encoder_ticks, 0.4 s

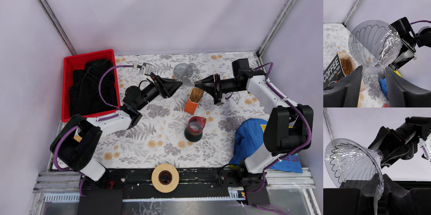R joints 3 97 72 -46 -72 110, 331 -113 262, 5 96 -28, -100 5 1, 9. L joints -35 94 45 61 17 -43, 344 -26 273, 59 -78 20, -71 -39 59, 36. Camera -110 27 892, 48 1 -88, -1 -100 -2
2083,3154,2867,1521,1224,3304,9,1648,3119,2557,2745,2239,1562,36

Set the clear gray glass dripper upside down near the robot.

2077,3164,2881,1480,1220,3267,40,1646,3115,2557,2739,2237,1563,0
